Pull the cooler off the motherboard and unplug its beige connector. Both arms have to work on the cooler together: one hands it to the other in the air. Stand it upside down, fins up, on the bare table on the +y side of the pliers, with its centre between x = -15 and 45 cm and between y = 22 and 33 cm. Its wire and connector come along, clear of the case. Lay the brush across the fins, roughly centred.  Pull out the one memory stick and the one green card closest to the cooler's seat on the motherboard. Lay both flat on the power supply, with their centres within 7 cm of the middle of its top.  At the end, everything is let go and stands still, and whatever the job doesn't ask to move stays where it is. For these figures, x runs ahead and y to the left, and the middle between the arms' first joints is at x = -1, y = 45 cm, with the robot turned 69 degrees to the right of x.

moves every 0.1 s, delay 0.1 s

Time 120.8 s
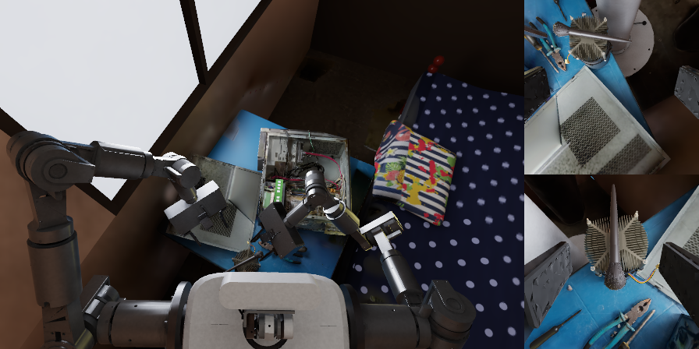C565 R502779305447578468457507590064e599769314 L466756314524591467419500441095e408619314

hold
hold
hold
hold
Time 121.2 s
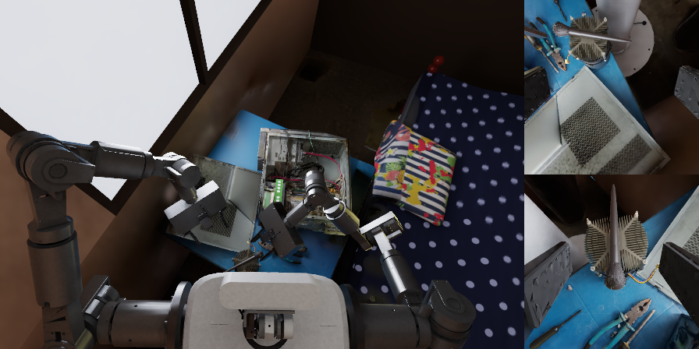C565 R502779305447578468457507590064e599769314 L466756314524591467419500441095e408619314

hold
hold
hold
hold
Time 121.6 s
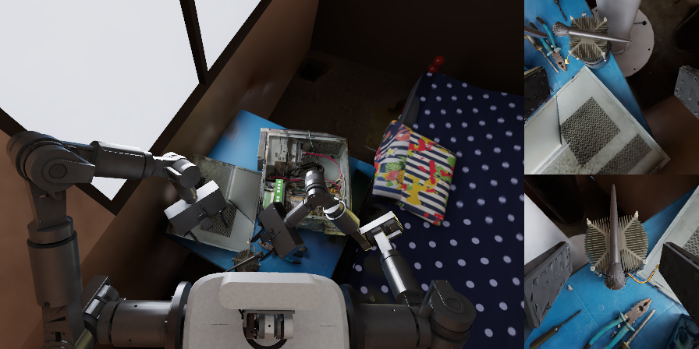C565 R502779305447578468457507590064e599769314 L466756314524591467419500441095e408619314

done
